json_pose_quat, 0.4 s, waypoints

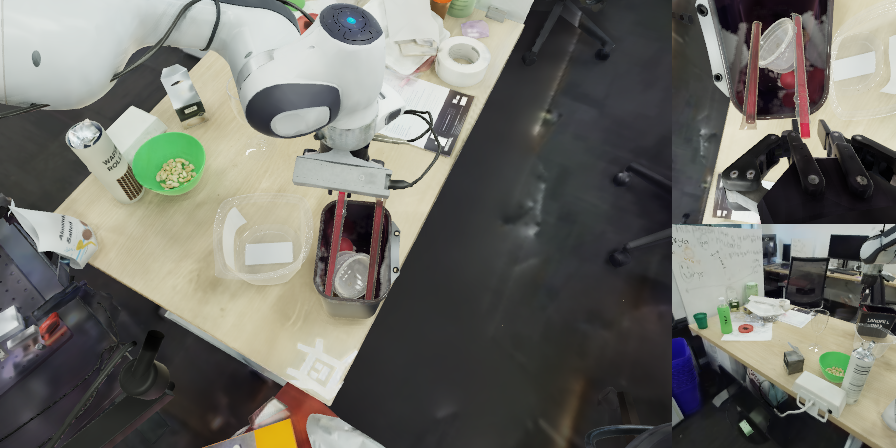R 643 -371 189, -1 2 -100, -53 85 2, 29. Camera 331 -630 845, 34 30 -89, 67 -75 1
{"arm": {"position": [0.643, -0.371, 0.189], "rotation": [0.004, 0.274, -0.962, -0.010], "gripper": 0.029}}

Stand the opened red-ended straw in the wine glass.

{"arm": {"position": [0.647, -0.372, 0.186], "rotation": [-0.002, 0.268, -0.963, 0.000], "gripper": 0.027}}
